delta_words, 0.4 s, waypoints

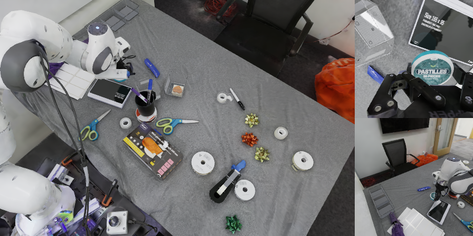R -279 963 722, 1 99 14, -100 1 4, 78. Camera 1052, 0 89 45, 100 0 0

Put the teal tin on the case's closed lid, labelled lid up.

R left 72 down 9 near 40 tipaway 2 cw 9 close 40
